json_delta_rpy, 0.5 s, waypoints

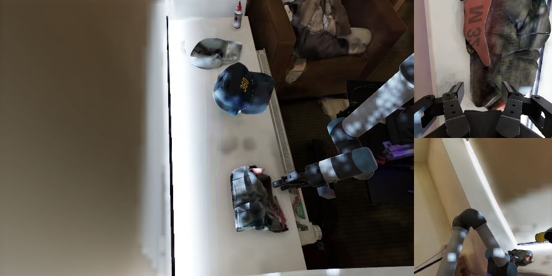R 556 290 50, 75 15 -65, 63 12 76, 54. Camera 800 591 975, 3 -45 -89, -100 -8 0

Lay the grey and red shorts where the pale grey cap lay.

{"arm": {"position": {"x": -20.9, "y": -3.4, "z": 24.8}, "rotation": {"roll": 0.0, "pitch": -0.4, "yaw": 0.0}, "grip": 0.68}}
